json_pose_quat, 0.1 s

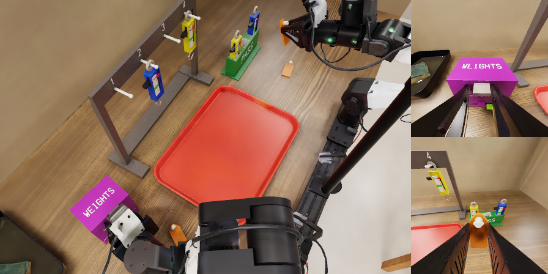R 263 -277 247, 93 -12 -34, -12 -99 1, 29. L 389 357 98, 95 -15 -27, -15 -99 0, 36. Camera 110 415 794, 26 -44 -86, -86 -51 0
{"right": {"position": [0.263, -0.277, 0.247], "rotation": [0.037, 0.817, -0.048, 0.574], "gripper": 0.029}, "left": {"position": [0.389, 0.357, 0.098], "rotation": [0.047, 0.794, -0.058, 0.603], "gripper": 0.036}}

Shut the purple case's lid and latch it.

{"right": {"gripper": 0.019}, "left": {"position": [0.389, 0.357, 0.100], "rotation": [0.048, 0.793, -0.062, 0.604], "gripper": 0.030}}
